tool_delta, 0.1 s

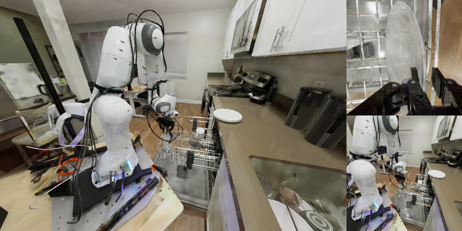R -71 552 778, -17 98 4, -96 -17 24, 20. Camera 405, 0 45 89, 100 0 0

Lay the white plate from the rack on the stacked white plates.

R495498508499500500480
